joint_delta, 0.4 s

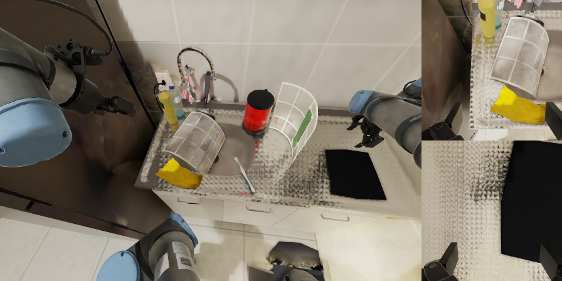R joints -108 -118 -89 -62 98 67, 592 -545 95, 5 13 -99, -100 -7 -6, 88. L joints -46 -55 -110 -84 71 40, 378 325 411, 47 0 -88, 0 -100 0, 88. Camera 77 5 745, 56 11 -82, 12 -99 -5

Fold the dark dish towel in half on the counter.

R459426527517518559500
